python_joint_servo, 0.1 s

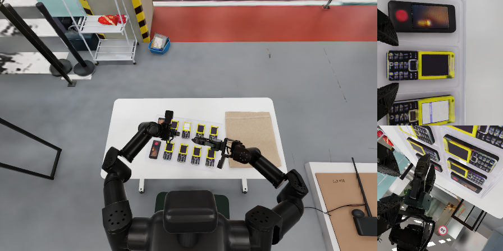R joints -42 -50 64 -92 79 -22 -22, 474 -13 163, 32 92 -22, -46 35 81, 41. L joints -58 27 -60 -68 102 56 51, 559 139 29, 33 -5 -94, -12 -99 0, 63. Camera 66 -10 1243, 42 3 -91, 3 -100 -2
right.servo_j([-0.735, -0.867, 1.111, -1.612, 1.380, -0.387, -0.390])
right.gripper.move(0.041)
left.servo_j([-1.009, 0.478, -1.048, -1.188, 1.787, 0.971, 0.883])
left.gripper.move(0.063)

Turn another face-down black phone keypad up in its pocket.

right.servo_j([-0.580, -0.782, 1.108, -1.644, 1.356, -0.170, -0.329])
right.gripper.move(0.042)
left.servo_j([-1.048, 0.551, -1.013, -1.221, 1.840, 1.036, 0.901])
